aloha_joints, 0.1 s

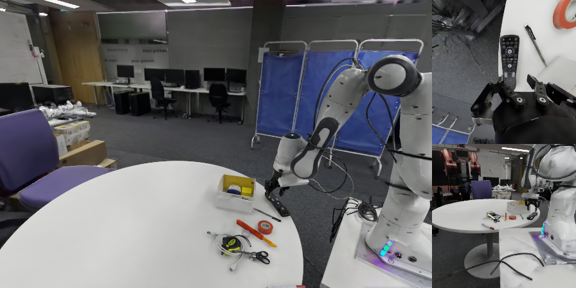R joints 13 14 -12 -150 -7 172 44, 458 -5 62, 12 -7 -99, 59 81 1, 64. Camera 147 882 681, 58 -73 -37, -77 -63 4
[0.219, 0.253, -0.211, -2.625, -0.121, 3.000, 0.761, 0.73]

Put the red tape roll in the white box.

[0.302, 0.166, -0.205, -2.660, -0.115, 2.899, 0.896, 0.41]
